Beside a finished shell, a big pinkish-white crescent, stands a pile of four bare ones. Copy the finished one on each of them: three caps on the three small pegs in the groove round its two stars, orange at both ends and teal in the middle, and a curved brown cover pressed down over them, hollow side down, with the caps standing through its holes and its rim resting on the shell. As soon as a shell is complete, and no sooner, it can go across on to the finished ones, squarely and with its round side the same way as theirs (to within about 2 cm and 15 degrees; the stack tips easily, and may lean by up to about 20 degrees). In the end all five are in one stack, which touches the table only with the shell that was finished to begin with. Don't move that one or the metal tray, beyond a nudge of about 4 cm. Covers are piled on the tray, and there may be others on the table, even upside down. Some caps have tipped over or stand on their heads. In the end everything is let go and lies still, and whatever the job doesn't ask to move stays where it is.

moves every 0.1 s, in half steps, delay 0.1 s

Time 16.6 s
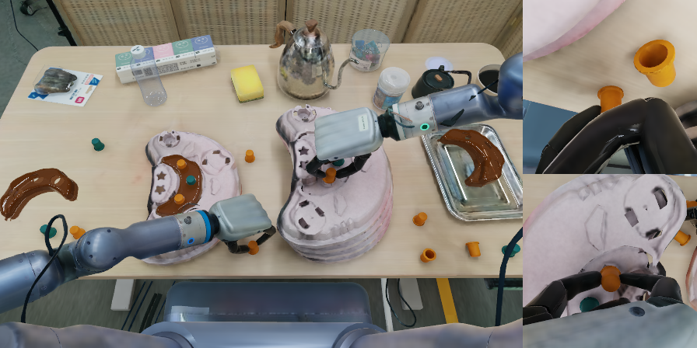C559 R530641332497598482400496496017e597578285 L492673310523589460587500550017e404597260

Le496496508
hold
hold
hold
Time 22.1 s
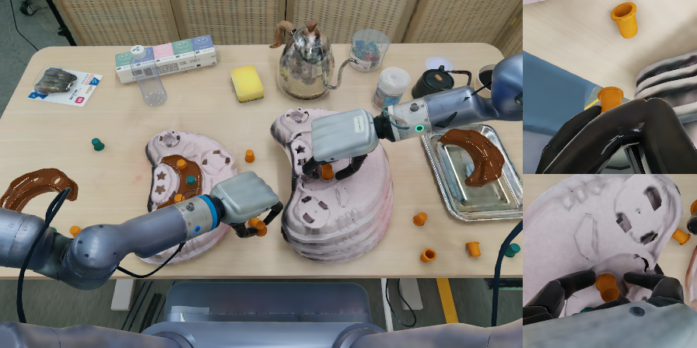C559 R529642332496598482400496496029e597578284 L497653314533589468573497568017e405579287

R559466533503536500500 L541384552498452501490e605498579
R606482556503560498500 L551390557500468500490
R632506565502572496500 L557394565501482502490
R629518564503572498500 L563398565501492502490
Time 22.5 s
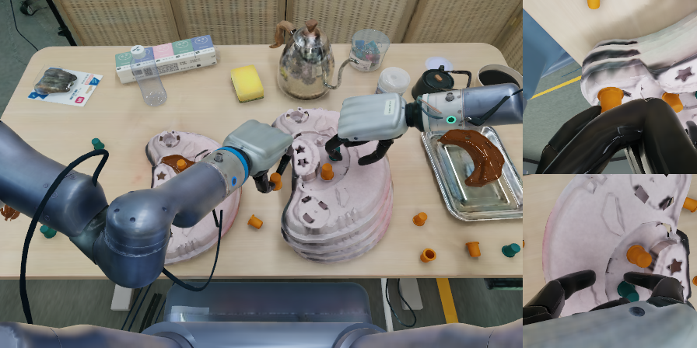C559 R542637340491598484403496526029e605576275 L505630326540590480549498587017e423575302

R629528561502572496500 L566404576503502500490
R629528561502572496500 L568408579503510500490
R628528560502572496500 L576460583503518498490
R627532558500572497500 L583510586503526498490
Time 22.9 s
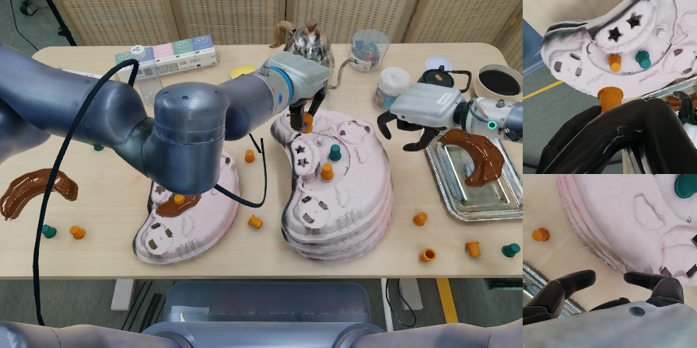C559 R568642353486599490429497571029e610577263 L518612343537591481552497586017e434563309

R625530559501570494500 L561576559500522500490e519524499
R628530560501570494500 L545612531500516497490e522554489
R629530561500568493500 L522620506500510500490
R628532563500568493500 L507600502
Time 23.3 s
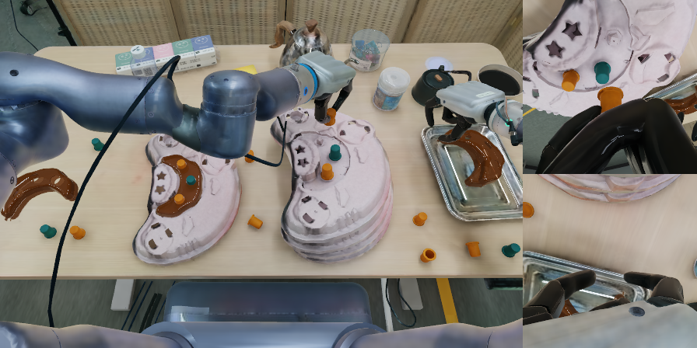C559 R593649365482598497475498597029e610574264 L528627354535591478562496579016e437568309

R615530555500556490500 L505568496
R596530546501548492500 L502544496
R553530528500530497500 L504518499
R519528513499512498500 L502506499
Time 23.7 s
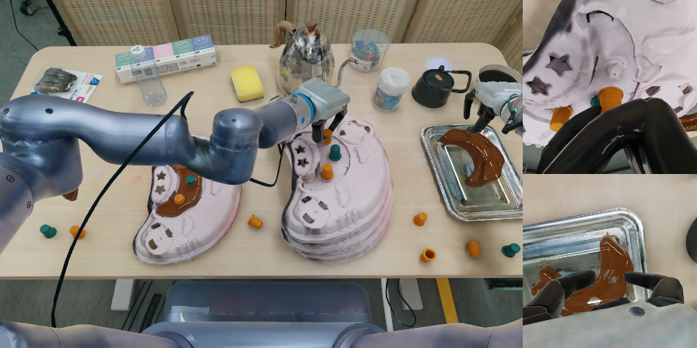C559 R614656375486599503514498599029e606568279 L529640354534591478562496578016e439577306

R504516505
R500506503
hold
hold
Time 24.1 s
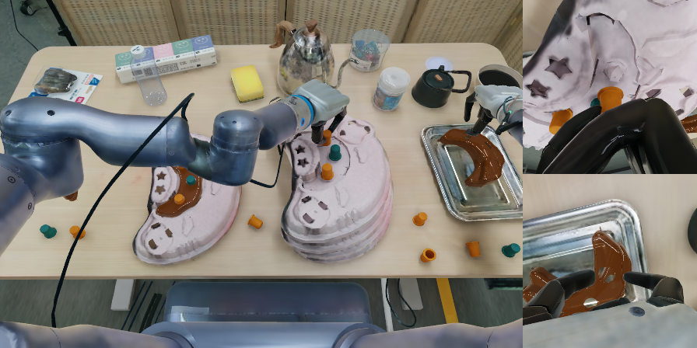C559 R616659376487599503517499599029e603571282 L529641354534591478562496578016e439577305

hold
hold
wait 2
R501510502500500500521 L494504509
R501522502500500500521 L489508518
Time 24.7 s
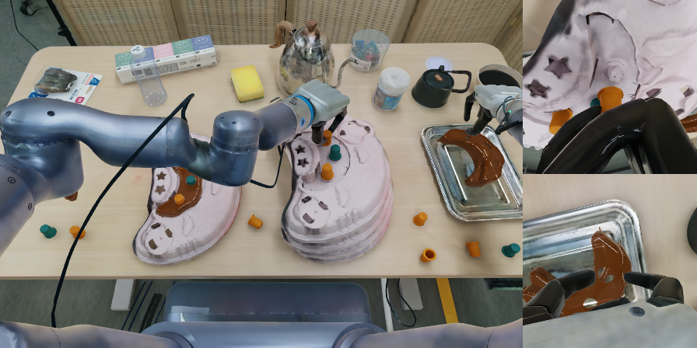C559 R616659376487599503517499599034e603572282 L529641354535591477563495578016e439578305

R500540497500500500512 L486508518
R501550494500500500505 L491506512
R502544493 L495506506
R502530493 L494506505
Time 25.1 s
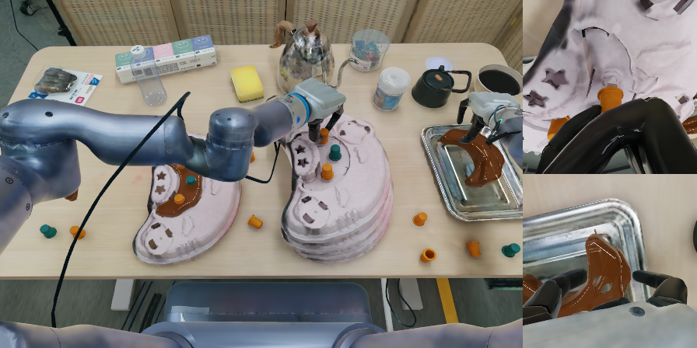C559 R615666377487599504516498599048e599580281 L528642357535591477563495578016e438578305

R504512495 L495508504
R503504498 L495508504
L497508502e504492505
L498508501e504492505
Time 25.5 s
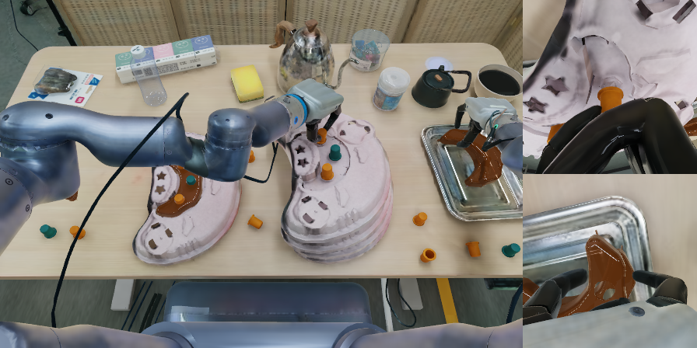C559 R616669376487599504517499599048e596583281 L527643357535591477562495578016e438578305

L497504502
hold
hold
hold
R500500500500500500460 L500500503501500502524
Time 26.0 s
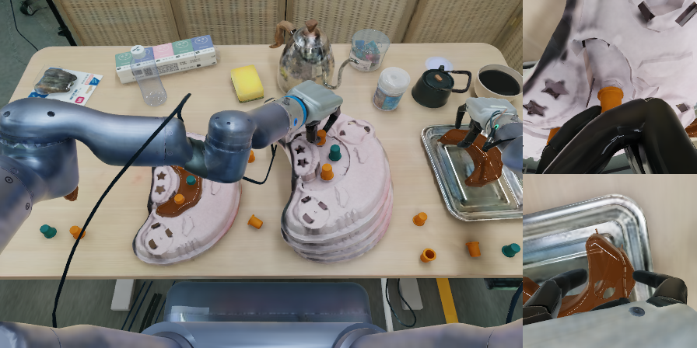C559 R616669376487599504517499599048e596583281 L527644357535591477563495578016e438577305

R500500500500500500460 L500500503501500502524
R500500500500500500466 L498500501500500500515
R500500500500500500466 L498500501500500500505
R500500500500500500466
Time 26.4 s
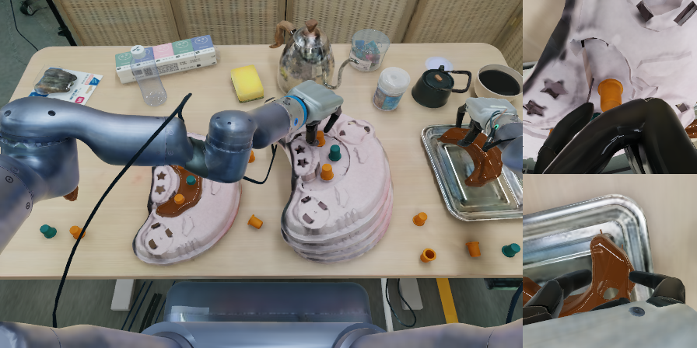C559 R616669376487599504517499599038e596583281 L527644357535591478563495578030e438577305

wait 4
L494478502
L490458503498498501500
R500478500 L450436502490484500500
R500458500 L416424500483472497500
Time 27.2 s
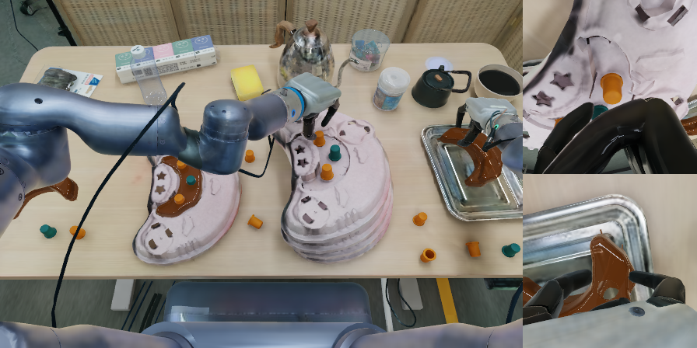C559 R615668376487599503516499599038e597581281 L524638357535591477561497579030e435572307

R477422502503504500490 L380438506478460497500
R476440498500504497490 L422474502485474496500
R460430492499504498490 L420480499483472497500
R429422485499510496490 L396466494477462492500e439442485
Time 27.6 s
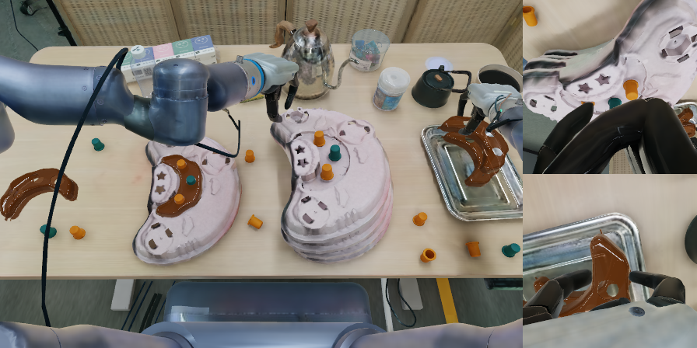C559 R611657375487599504519499598038e603567284 L506628358542587474543506590030e423561307

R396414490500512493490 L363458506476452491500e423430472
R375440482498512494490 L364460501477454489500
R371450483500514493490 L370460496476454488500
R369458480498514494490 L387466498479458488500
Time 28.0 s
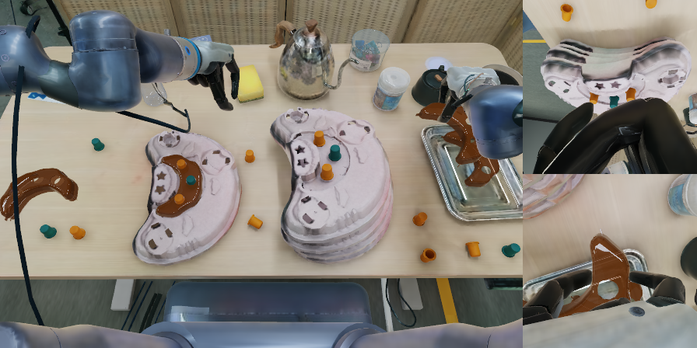C559 R590643372492600504528498596038e598554294 L480619359556579476514519597030e410550301

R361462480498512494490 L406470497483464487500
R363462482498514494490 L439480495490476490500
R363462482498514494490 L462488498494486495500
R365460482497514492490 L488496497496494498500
